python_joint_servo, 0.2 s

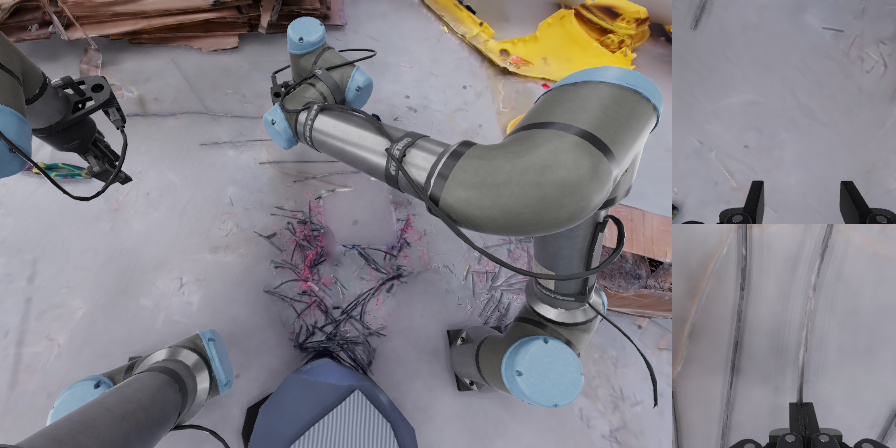R joints -48 -131 -75 -65 90 -56, 629 4 50, -1 0 -100, 99 14 -1, 3. L joints -70 -82 -114 -74 92 81, 437 399 221, 0 0 -100, -88 -48 0, 53. Camera 115 17 758, 32 -8 -94, -8 -100 6
right.servo_j([-0.841, -2.286, -1.315, -1.141, 1.562, -0.982])
right.gripper.move(0.003)
left.servo_j([-1.226, -1.428, -1.986, -1.292, 1.598, 1.409])
left.gripper.move(0.053)

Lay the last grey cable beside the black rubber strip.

right.servo_j([-0.853, -2.298, -1.359, -1.088, 1.561, -0.993])
right.gripper.move(0.000)
